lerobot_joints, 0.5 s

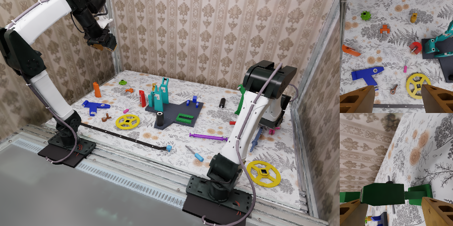R joints -22 116 49 41 -43 55, 474 -371 77, 86 39 -32, -16 -39 -91, 59. L joints -11 76 100 -82 -5 -9, 283 272 331, 54 0 -84, 2 -100 1, 51. Camera -405 -304 598, 76 31 -58, 38 -92 0
{"right_j1.pos": -21.8, "right_j2.pos": 115.5, "right_j3.pos": 49.3, "right_j4.pos": 41.4, "right_j5.pos": -43.2, "right_j6.pos": 55.2, "right_grip.pos": 63, "left_j1.pos": -10.8, "left_j2.pos": 75.8, "left_j3.pos": 99.9, "left_j4.pos": -81.5, "left_j5.pos": -5.3, "left_j6.pos": -9.3, "left_grip.pos": 55}

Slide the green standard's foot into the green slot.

{"right_j1.pos": -20.8, "right_j2.pos": 116.5, "right_j3.pos": 51.6, "right_j4.pos": 41.8, "right_j5.pos": -41.8, "right_j6.pos": 56.5, "right_grip.pos": 64, "left_j1.pos": -10.8, "left_j2.pos": 75.8, "left_j3.pos": 99.9, "left_j4.pos": -81.5, "left_j5.pos": -5.3, "left_j6.pos": -9.3, "left_grip.pos": 53}
